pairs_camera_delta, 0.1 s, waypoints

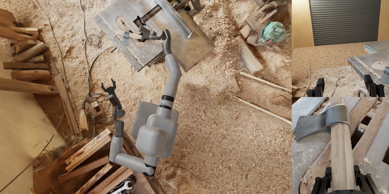R -57 -533 1518, -73 -18 66, 26 -97 2, 39. L -287 -112 1266, -39 -92 -2, 92 -39 0, 71. Camera 1514, 0 -7 -100

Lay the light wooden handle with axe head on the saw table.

R: position x=+0 y=-1 z=+4 rotation rx=-1.5 ry=-0.8 rz=+0.0 grip=-39 | L: position x=+0 y=+0 z=+0 rotation rx=+0.0 ry=+0.2 rz=+0.3 grip=+1
